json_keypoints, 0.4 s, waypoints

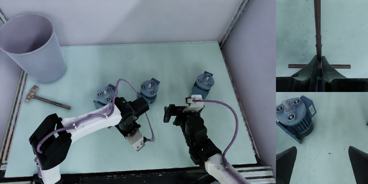R 310 -186 147, 94 18 -29, 14 -98 -17, 90. L 251 44 60, 1 -4 -100, -68 73 -3, 7. Camera -41 -21 926, 47 0 -88, 4 -100 2
{"right": {"points": [197.1, -208.1, 181.9, 302.3, -132.4, 156.5, 317.3, -239.7, 137.5]}, "left": {"points": [249.9, 48.9, 179.9, 241.8, 53.9, 59.6, 259.9, 34.4, 60.5]}}

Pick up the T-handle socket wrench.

{"left": {"points": [241.6, 60.0, 196.4, 224.9, 45.4, 78.1, 242.8, 36.6, 78.3]}}
